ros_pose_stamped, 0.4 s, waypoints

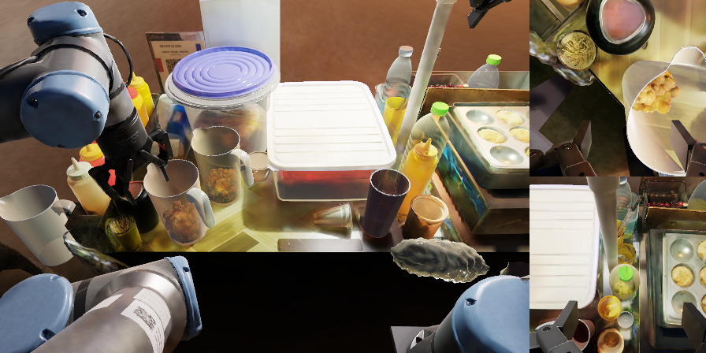R 367 -359 431, 49 1 -87, 1 -100 0, 88. L 261 226 183, 5 -4 -100, 76 -65 7, 68. Camera -170 -18 628, 72 4 -69, 2 -100 -3
right_pose: {position: {x: 0.3667, y: -0.3595, z: 0.4313}, orientation: {x: -0.967, y: -0.007, z: -0.253, w: 0.003}}
right_gripper: {position: 0.0876}
left_pose: {position: {x: 0.2610, y: 0.2264, z: 0.1829}, orientation: {x: 0.907, y: 0.420, z: 0.015, w: 0.031}}
left_gripper: {position: 0.0685}

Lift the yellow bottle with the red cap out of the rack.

left_pose: {position: {x: 0.2616, y: 0.2263, z: 0.2099}, orientation: {x: 0.907, y: 0.420, z: 0.016, w: 0.031}}
left_gripper: {position: 0.0876}
